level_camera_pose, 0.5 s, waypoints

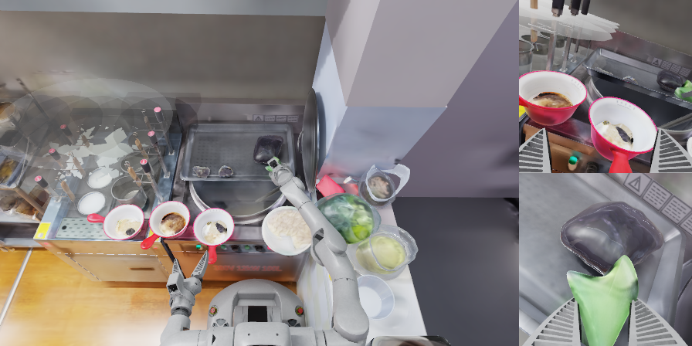R 115 1310 941, -8 69 72, 79 -39 46, 58. L -244 1226 443, -2 38 93, 95 -29 14, 119. Camera 1429, 2 82 57, 100 -2 0
R529827485492569572579461546058 L439806361498538593595471514119

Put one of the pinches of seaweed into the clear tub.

R529827486492568573579460546071
